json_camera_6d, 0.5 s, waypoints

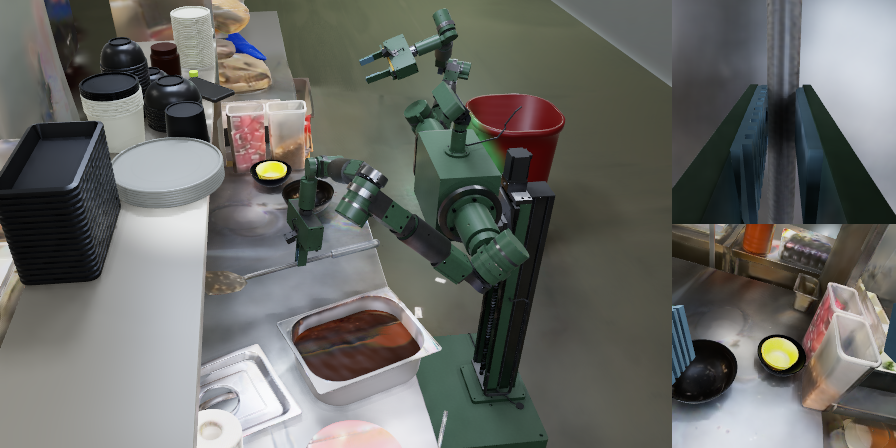R 101 -498 2151, -93 35 12, -21 -76 62, 86. L -97 98 1821, -11 85 51, -39 -51 76, 12. Camera 1243, 0 -83 -56
{"right": {"position": [0.101, -0.498, 2.151], "rotation": [-0.308, -0.550, -0.776, -0.210, -0.756, 0.620], "gripper": 0.086}, "left": {"position": [-0.097, 0.098, 1.821], "rotation": [-0.914, 0.114, -0.390, -0.390, -0.513, 0.765], "gripper": 0.012}}

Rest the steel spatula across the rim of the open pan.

{"right": {"position": [0.101, -0.498, 2.151], "rotation": [-0.308, -0.551, -0.776, -0.208, -0.757, 0.620], "gripper": 0.086}, "left": {"position": [0.001, 0.168, 1.682], "rotation": [-0.993, -0.092, -0.077, -0.011, -0.570, 0.822], "gripper": 0.000}}
